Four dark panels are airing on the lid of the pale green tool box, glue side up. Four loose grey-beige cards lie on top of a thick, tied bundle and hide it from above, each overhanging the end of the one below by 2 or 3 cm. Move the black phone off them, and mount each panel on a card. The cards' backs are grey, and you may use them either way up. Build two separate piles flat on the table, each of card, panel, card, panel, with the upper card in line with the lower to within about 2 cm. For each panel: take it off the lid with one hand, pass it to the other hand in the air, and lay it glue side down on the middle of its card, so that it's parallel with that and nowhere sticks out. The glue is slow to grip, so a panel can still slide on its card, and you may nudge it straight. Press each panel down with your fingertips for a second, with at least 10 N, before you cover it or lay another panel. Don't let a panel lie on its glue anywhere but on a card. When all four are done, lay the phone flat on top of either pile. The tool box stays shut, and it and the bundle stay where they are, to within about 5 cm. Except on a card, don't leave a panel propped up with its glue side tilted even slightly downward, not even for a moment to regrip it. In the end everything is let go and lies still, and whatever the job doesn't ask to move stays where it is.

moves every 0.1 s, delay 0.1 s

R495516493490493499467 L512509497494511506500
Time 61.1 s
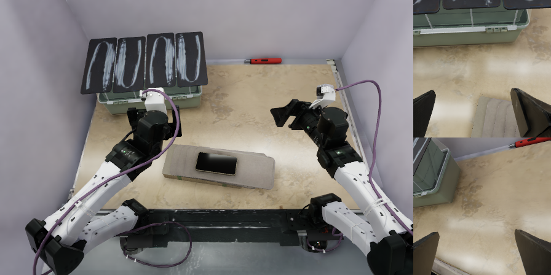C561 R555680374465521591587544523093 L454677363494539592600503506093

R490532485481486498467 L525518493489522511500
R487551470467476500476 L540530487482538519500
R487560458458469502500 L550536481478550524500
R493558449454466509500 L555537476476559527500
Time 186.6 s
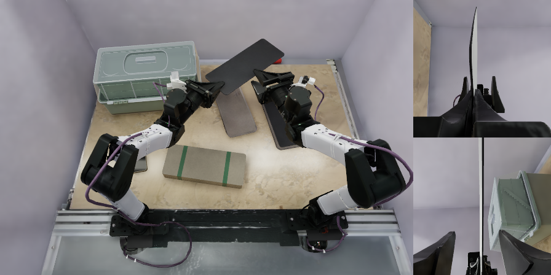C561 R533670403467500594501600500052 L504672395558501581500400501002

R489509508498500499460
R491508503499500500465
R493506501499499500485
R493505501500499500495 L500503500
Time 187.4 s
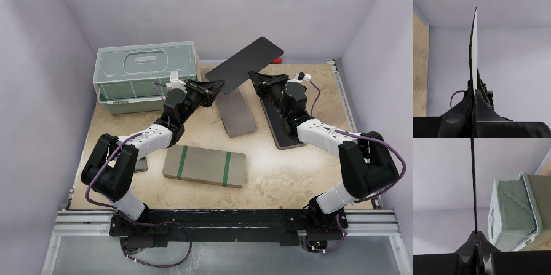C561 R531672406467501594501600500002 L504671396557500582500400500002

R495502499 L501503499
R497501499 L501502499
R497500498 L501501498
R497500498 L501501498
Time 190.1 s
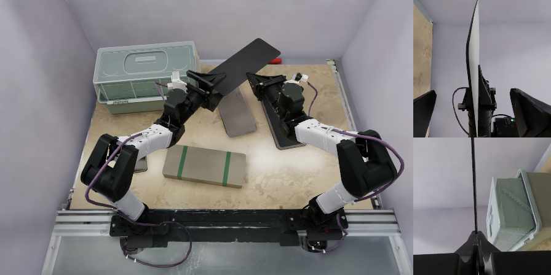C561 R529673406466502594501600499002 L505673395559502580502400501092

R499498499 L472511467500500508500
R499498499 L463525461499500517500
R493517504496491488499 L451544463499498530500
R487536509492482475499 L445562463498497541500
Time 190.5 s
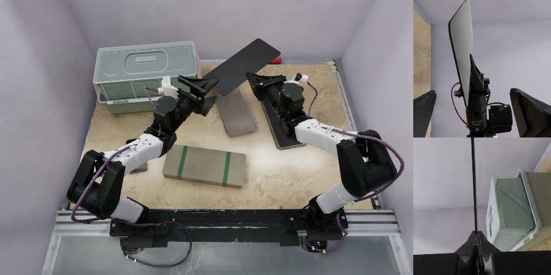C561 R529673406466502594501600498002 L497669386557499582505400496092

R483556510487469464499 L440577464496497550500
R481577507482458457499 L437586465494496555500
R483585501479452459499 L434591468491496557500
R486581494479449464499 L432596469488496558500
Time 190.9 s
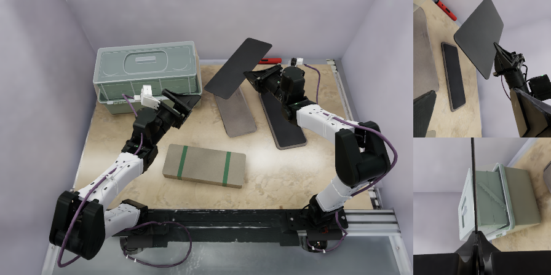C561 R527681413450521584529595494002 L478678377547514587542410491092

R491570489481448474499 L428596471485496557500
R494560485483449482499 L426594471482495555500
R497553484486452489499 L424589468479496552500
R498550482487456495499 L424584465477496549500
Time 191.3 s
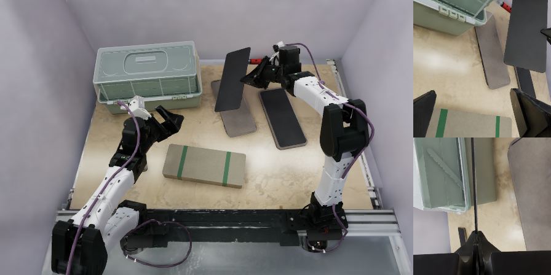C561 R525696419430547554555583499002 L458695371528536589580440500092

R498546484489464499499 L425579461474497544500
R498542487491471502499 L427575458472498539500
R498540484492479503499 L436567457472498531500
R499537483494484503499 L445560457473498525500
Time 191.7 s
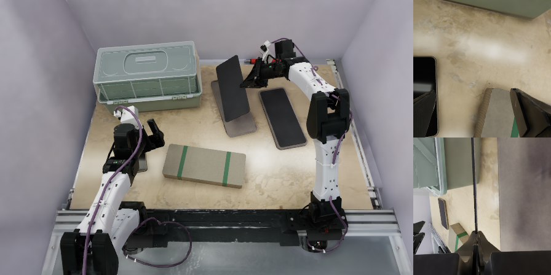C561 R525707422420554528558581511002 L436711365503555583596476513092

R499535482495488504499 L459552459476499518500
R498533486496491504499 L467546462478499513500
R498526488496494504499 L480538469482500508500
R499522489496495504499 L490530475485501504500
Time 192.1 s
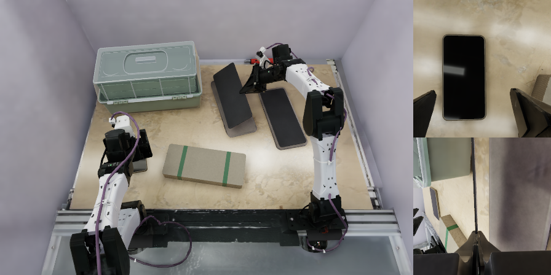C561 R525715420419554521557581514002 L422719358488566575598495520092

R499518489495496504499 L498526480488502501500
R499515490496496504499 L500525482489501500500
R499515490495496504499 L501524483490501499500
R499515489495496503499 L502524483490501499500
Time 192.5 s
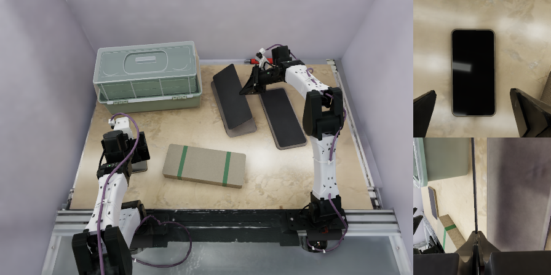C561 R525716420418554521557581515002 L421720356486567573598499519092

R499515490495496503499 L501521485491501499500
R500511492496497502499 L501514490493500499500
R499504495498498501499 L501506496497500499500
R500499497 L501501499
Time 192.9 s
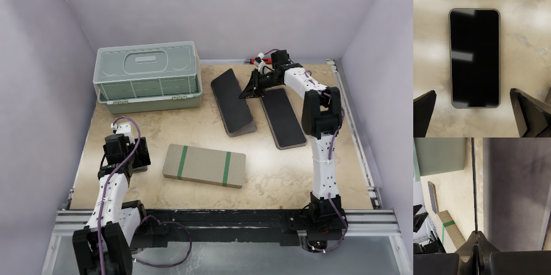C561 R525720418416552516554583514002 L421726352487573567598500519092

R500497498
R500497498
R500497499 L500498501
R500497500 L500498501
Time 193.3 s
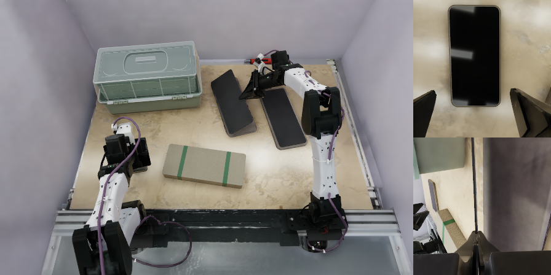C561 R525720417416552515554583514002 L421727352487574566598500519092

R500497500 L500498501
R500497501 L500498501
R500497501
R500497501
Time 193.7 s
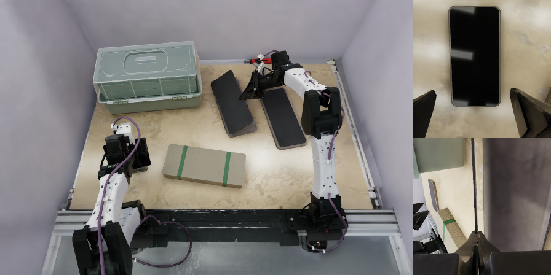C561 R525720417416552515554583513002 L421726352487574566598500519092

R500497501
R500497501
R501498504
R502499506502501500499
R502501507
R502503508
R502505508
R502507508
R501509508
R501512507
R501512507
R501512506
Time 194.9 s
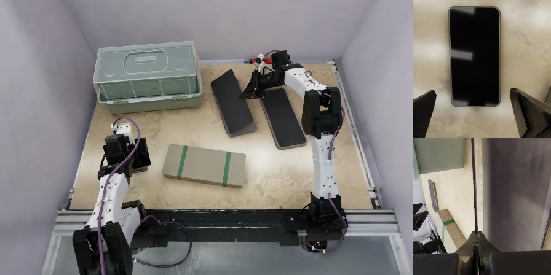C561 R525720417416552516554583514002 L421726352487574566598500519092

R501512505
R501512504
R501512504
R501512504
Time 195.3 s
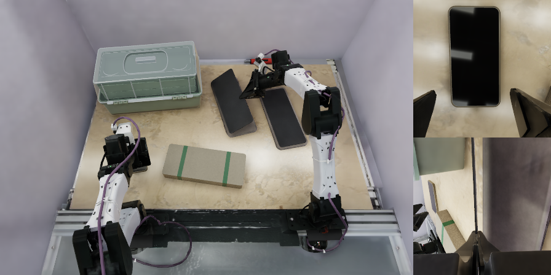C561 R525721418416551516554583514002 L421726352487574566598500519092

R501509503
R501504502
R500499501
R500496501
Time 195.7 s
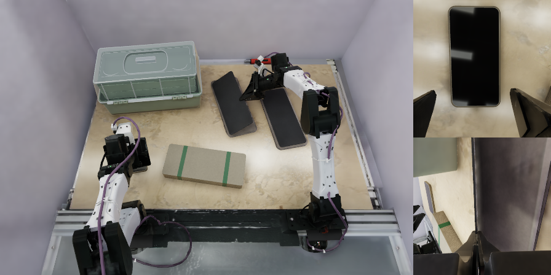C561 R525724418416552516554583513002 L421726352487574566598500519092

R500496501
R500496500
R500497500
R500497500
R500497500
R500497500
R500497500
R500497500
R505499501500501500540 L499504505
R510500503500501500540 L499509509
R518502505500501500540 L498513513
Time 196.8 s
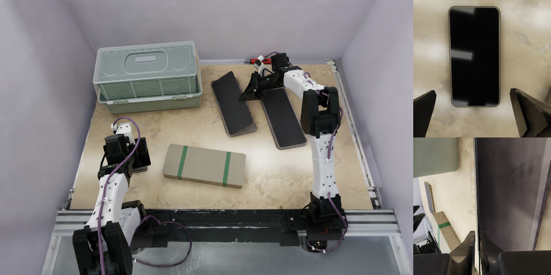C561 R526724419416552516554583513023 L421726352487573567598500519092

R524504506500500500521 L498515515
R527501505500499499517 L498516514
R526499503500498498509 L498514514
R521501495500497489500 L498512514
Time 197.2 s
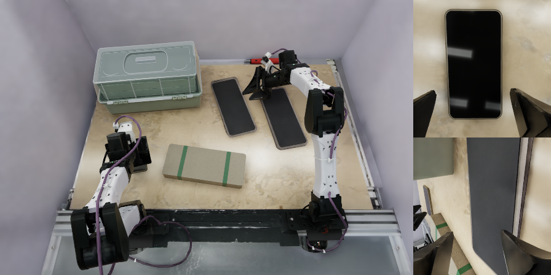C561 R532723422417552520555582514059 L420731355487575565598500519092

R516504489501496479500 L498512513
R504508476503492463500 L498512511
R495507467505488451500 L499512510
R478505454505481443500 L499511510
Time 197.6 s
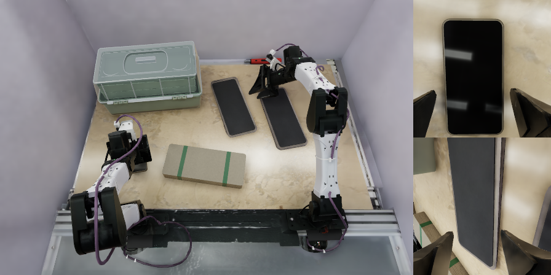C561 R540723422425562521565574516059 L420734359487574566598500519092

R468499447506476440500 L499511509
R470501453507478446500 L499509506
R479508460506482451500 L500506504
R496516474504489461500 L500503501
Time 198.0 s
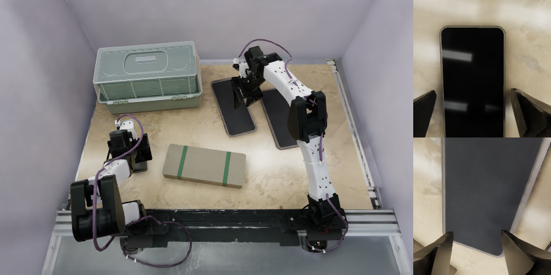C561 R523725407464593512587528541059 L419736361487574566598500519092

R507522487503494469500 L500503499
R515535494500498477500 L501505498
R517542495498499483500 L501505498
R513541496498500489500 L501505498
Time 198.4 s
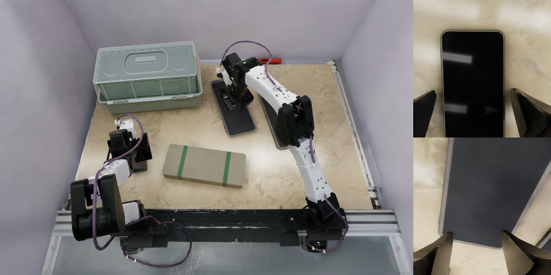C561 R520727403486598515587505549059 L419736362487573567598500519092

R508540496498499492500 L501504498
R505536496498499494500 L500502499
R504532496498499494500
R502527496497499496500
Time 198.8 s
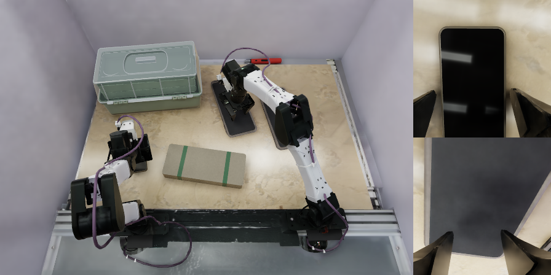C561 R523734403490599514587502549059 L419737362487573567598500519092

R499523496497499497500
R499520496498499497500
R500516496498499497500
R501515495498499497500
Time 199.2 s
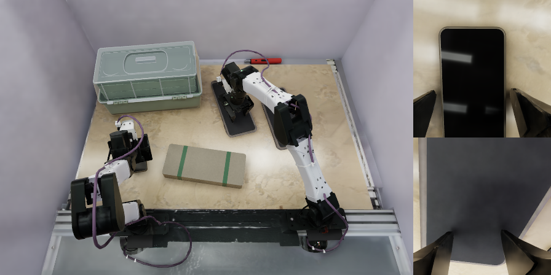C561 R522737403491599514587501549059 L419737362487573567598500519092

R502515494497499496500
R502515493497499496500
R502515493497499496500
R502514493497499497500
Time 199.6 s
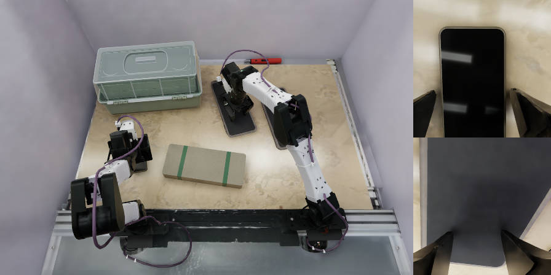C561 R522737403490599514587501549059 L419737362487573567598500519092

R501512493497499497500
R501512493497499497500
R502511494497499498500
R502511494497499498500
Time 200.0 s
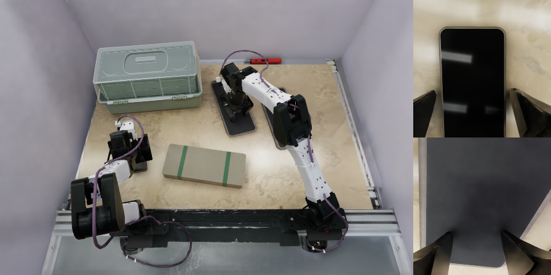C561 R522738403492599515587500549059 L419737362487573567598500519092

R502511494497499498500
R502511494497499498500
R502510494497499498500
R501510494497499498500
R501510494497499499500
R501510494497499499500
R501510494497499499500
R502510494497499498500
R502510494497499498500
R507534485491499495500 L500500500500501500460
R512557475485499492500 L500500500500501500460
R512556475486499492500 L500500500500501500460
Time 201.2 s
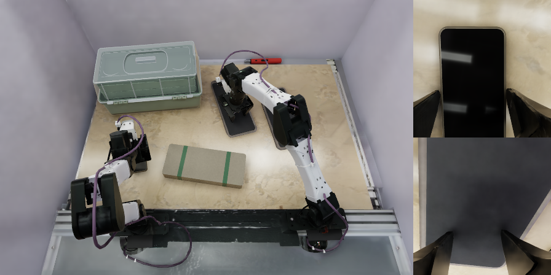C561 R522738403492599515587500549059 L419737362487573567598500519079

R512555476486499492500 L501500500500500500460
R512553476486499492500 L501500500500500500460
R511552477487499493500 L500500500500500500460
R512552476486499492500
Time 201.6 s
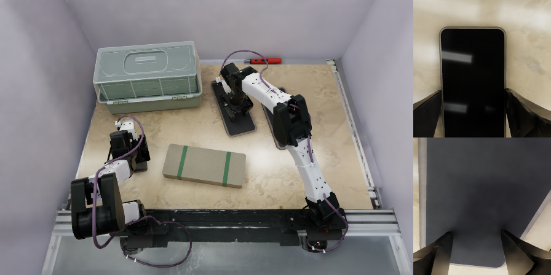C561 R522738403492599515587500549059 L419737362487573567598500519075

R512551477487499493500
R511553477487499492500
R512552476487499492500
R511552477487499493500 L501491498498500500490
R511552477487499493500 L501481496
R511553477486499493500 L503468494496501499490
R511553477486499492500 L503455496497502499490
R507515485492499495500 L514445508500508499490
R503476492497499498500 L525441516501514499490
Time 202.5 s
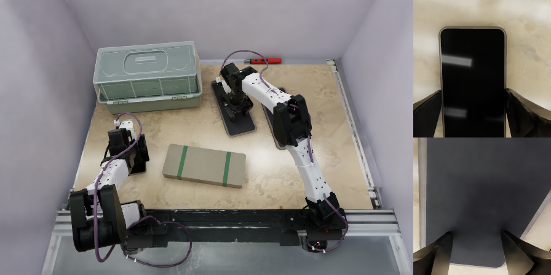C561 R522738403492599515587500549059 L420731359488577562598500519076

R505463488496500498500 L546448520499522497490
R506448487496500499500 L561453521497527496490
R509432484499502501500 L572458521494529495490
R511421486503504504500 L577462519492528495490
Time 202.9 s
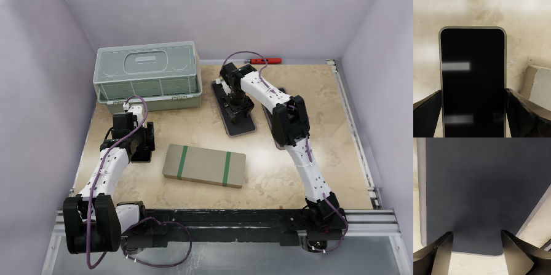C561 R523735400495600508587500550059 L433717365502579562600499499076

R522417471503505505500 L578464518491523495490
R530407461505507507500 L579466518490518495490
R538404451507508509500 L579470519490511496490
R539406450510508511500 L579474520489506497490
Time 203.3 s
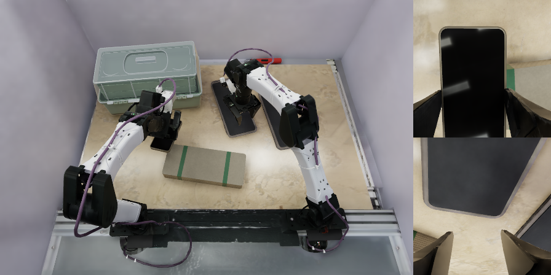C561 R529722389497600504587501549059 L457709371519585550596495472076

R542417449512508511500 L578482523491500500490
R542427449514507511500 L576487526493495502490
R540434449517505510500 L572495532498488504490
R538436451520504510500 L569499537502483505490
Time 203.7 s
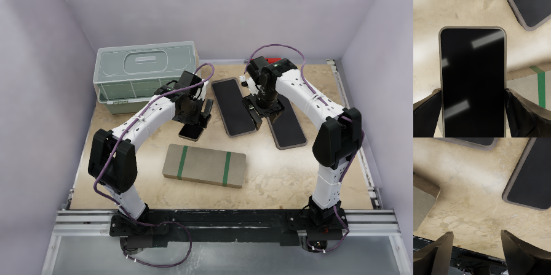C561 R543702371493599509589502545059 L484707378523590538593491465075

R533440457522503510500 L563504544508478506490
R531446461522502509500 L559507551512474505490
R526456470520502507500 L550509557518470504490
R523465475517502506500 L542510562522468502490
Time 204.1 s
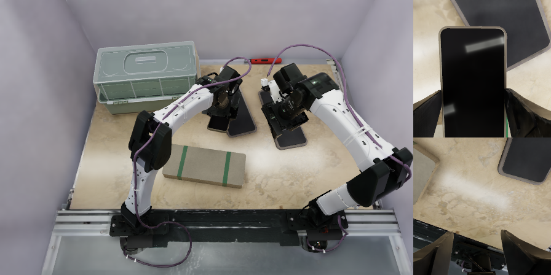C561 R551689356486596523589502545059 L505713389513590542597497475076

R516475486512502504500 L530509557523471501490
R512482493509502503500 L522506553523474499490
R508486499507502502500 L512503541520479499490
R507488500506502502500 L508500534518483497490
